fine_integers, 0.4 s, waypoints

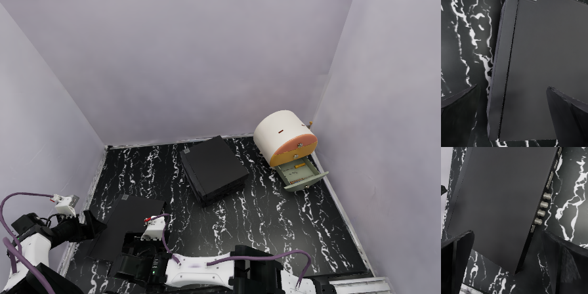R 197 247 114, 82 34 -47, 10 -88 -47, 83. L 271 444 104, 71 -28 -65, -11 -95 29, 84. Camera -48 -33 873, 65 -2 -76, -7 -100 -3
19743,24747,11362,-23415,1944,-12597,8306,27129,44438,10393,25999,241,11112,8375

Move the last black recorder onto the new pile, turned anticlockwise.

23704,25166,7305,-23647,1991,-12585,8432,30717,43686,6281,25717,-77,9878,8444
